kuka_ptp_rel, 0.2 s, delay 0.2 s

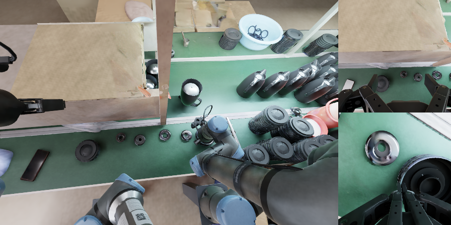R joints -67 -102 -152 -16 90 -8, 324 -255 52, 0 1 -100, 50 -87 -1, 3. L joints -45 -53 -111 -85 69 41, 371 305 531, 49 -1 -87, -1 -100 0, 87. Camera 162 -2 896, 40 -9 -91, -10 -99 5

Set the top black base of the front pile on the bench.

R: PTP_REL {A1 0.00, A2 2.88, A3 0.32, A4 -3.19, A5 0.01, A6 0.00}
R: GRIP(0.0)
